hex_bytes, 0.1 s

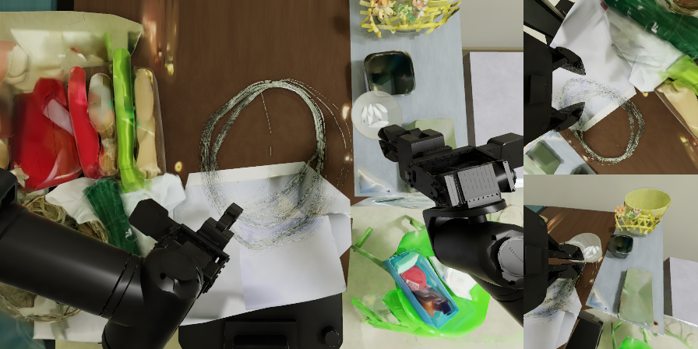R 246 669 147, -12 89 44, 22 46 -86, 3. L -76 748 -34, 13 97 20, 55 -24 80, 68. Camera 852, 0 99 11, 100 0 0

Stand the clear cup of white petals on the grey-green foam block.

8378377FE80080080BFFF800800800800800800404
